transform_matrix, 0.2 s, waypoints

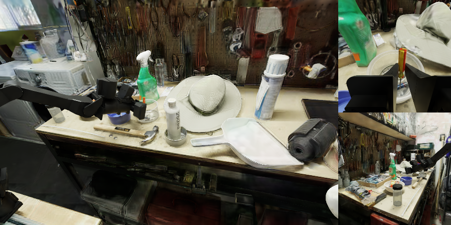R 464 -309 83, 81 -44 -39, -48 -88 1, 9. Camera -101 -617 452, 79 26 -56, 27 -96 -8
matrix: 0.347 -0.478 0.807 0.464 -0.183 -0.878 -0.441 -0.309 0.920 0.005 -0.392 0.083; gripper: 0.009

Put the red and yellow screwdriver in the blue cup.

matrix: 0.345 -0.480 0.806 0.474 -0.185 -0.877 -0.443 -0.315 0.920 0.004 -0.392 0.083; gripper: 0.000
